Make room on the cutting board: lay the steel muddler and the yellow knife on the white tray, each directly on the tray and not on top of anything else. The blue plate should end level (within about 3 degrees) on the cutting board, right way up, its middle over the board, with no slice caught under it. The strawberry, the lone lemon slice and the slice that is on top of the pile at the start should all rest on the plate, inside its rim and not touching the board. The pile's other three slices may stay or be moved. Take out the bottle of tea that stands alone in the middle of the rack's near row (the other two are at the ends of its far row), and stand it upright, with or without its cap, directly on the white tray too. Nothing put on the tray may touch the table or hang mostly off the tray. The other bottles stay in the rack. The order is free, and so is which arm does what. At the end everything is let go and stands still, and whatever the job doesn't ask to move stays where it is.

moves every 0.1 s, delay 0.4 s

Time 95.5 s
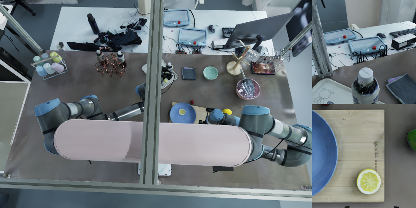C570 R590873337500600500598500480067 L513852452534557574591500459087

R500506502
R501512504
R501517506
R501521507
R501523507
R501524508
R501524508
R501524508
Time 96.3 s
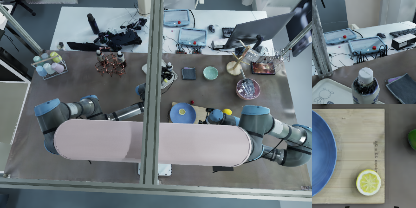C570 R590875337500600500598500480067 L513852452534557574591500459087

R501520506
R501520506
R501520506
R501522507
R501523507
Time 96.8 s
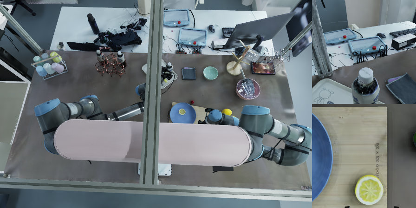C570 R590882339500600500598500480067 L513852452534557574591500459087

R501522507
R500523505
R500523504
R500519503
R500516501
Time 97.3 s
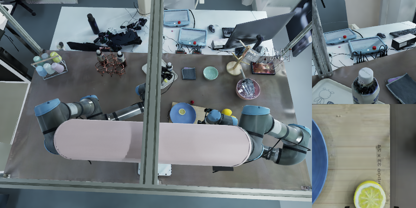C570 R591888341500600500598500480067 L513852452534557574591500459087

R500512501
R500510500
R500509500
R500506500
R499504501
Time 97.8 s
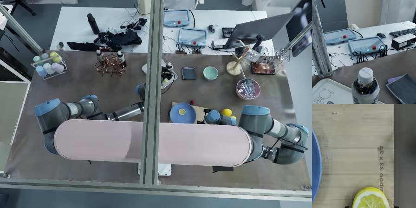C570 R591894342500600500598500480067 L513852452534557574591500459087

R499503501
hold
R500501500500500500480
R500501500500500500480
R500501500500500500480
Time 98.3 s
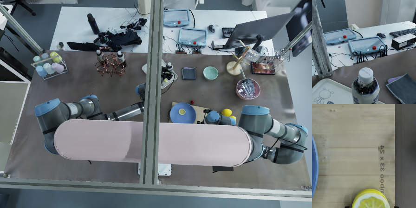C570 R591896342500600500598500480067 L513852452534557574591500459087

hold
R500500500500500500491
R500500500500500500491
R500500500500500499491
hold
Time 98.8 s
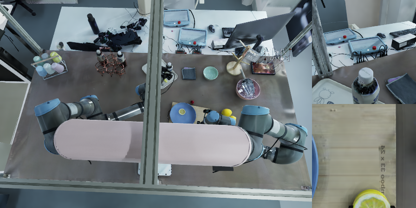C570 R591896342500600500598500480057 L513852452534557574591500459087

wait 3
R501494500
R501488500
R501482500
R501477500
R501475500
